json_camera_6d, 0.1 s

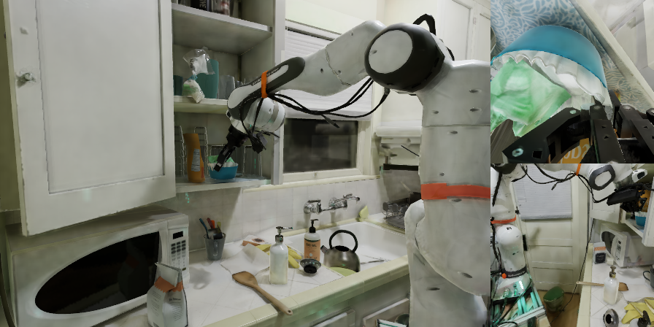R -99 13 967, -51 78 36, -21 29 -93, 10. Camera 519, 0 -100 -9
{"arm": {"position": [-0.099, 0.013, 0.967], "rotation": [0.835, 0.551, -0.018, -0.211, 0.290, -0.933], "gripper": 0.010}}

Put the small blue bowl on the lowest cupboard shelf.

{"arm": {"position": [-0.099, 0.020, 0.975], "rotation": [0.831, 0.556, -0.020, -0.223, 0.300, -0.928], "gripper": 0.000}}
